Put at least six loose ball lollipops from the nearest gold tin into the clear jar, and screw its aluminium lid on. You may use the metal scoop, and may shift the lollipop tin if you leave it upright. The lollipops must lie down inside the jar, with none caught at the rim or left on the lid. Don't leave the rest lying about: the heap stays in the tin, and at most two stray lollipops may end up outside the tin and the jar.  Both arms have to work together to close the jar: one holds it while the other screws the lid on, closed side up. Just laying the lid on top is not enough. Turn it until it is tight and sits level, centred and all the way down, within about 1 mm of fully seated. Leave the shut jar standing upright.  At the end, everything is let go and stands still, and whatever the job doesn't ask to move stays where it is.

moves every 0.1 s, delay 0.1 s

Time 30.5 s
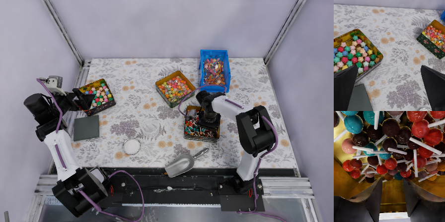C560 R558739360505600498528500596033 L410674374530521593593474475098

R500505500
R500504500
R500503500499500500494
R500503500499500500494
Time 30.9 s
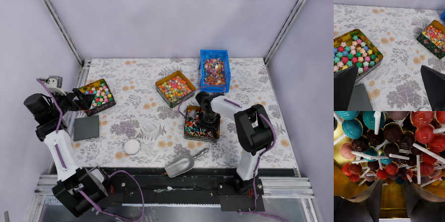C560 R558739360505600498528500596031 L410674374530521593593474475098

R500503500499500500488
R500503499498500500488
R500503499498500500488
R500503498498500500488
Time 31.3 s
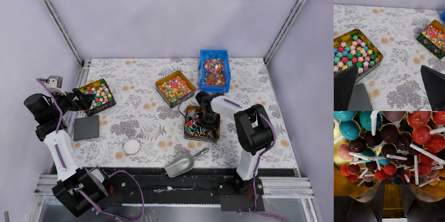C560 R558739360506600498528500596025 L410674374530521593593474475098

R500503498499500500494
R499503498499500500494
R499495499501500501494
R499488500503500502504
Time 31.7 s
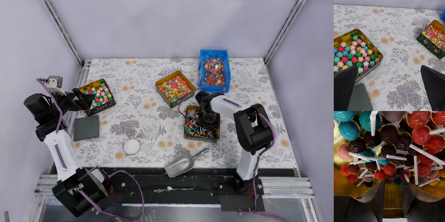C560 R558739360506600498528500596024 L410674374530521593593474475098

R498477501505500503500
R497467503508500504500
R496451503507500504500
R496437503505500503500
R496437502500500501500
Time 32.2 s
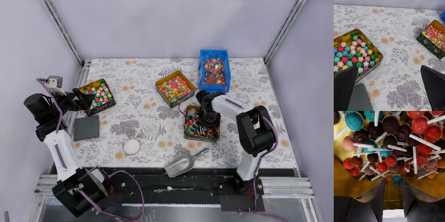C560 R557734361505600501528498596024 L410674374530521593593474475098

R498444496495500498500
R502462487493500497500
R505478483493500497500
R506490484494501498500
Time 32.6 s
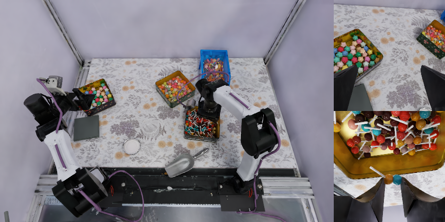C560 R555720364504600501528498596024 L410674374530521593593474475098

R505493488496501499500
R503493492
R501493494
R501493495
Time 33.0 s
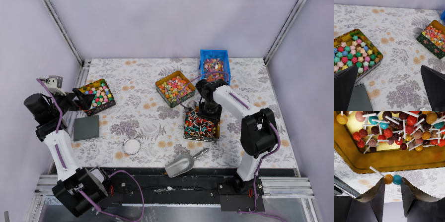C560 R556720361506600497528501596024 L410674374530521593593474475098

R500494497
R499494499
R499494501
R499494502
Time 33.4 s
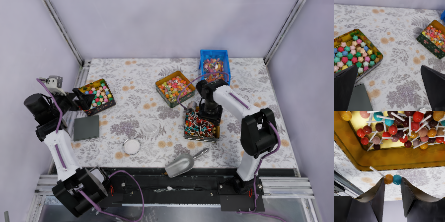C560 R557720360506600495528503596024 L410674374530521593593474475098

R499495503
R499496502
R499498502
hold
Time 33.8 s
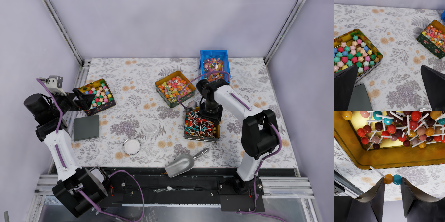C560 R556718361505600497528501596024 L410674374530521593593474475098

hold
hold
R488494501
R476488500
R452482500501502502500
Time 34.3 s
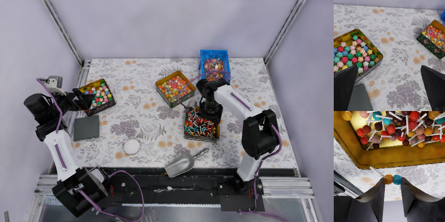C560 R555717361505600499528500596024 L410674374530521593593474475098

R434484496500504504500
R419497493499509508500
R411508491500513511500
R406515492501517514500
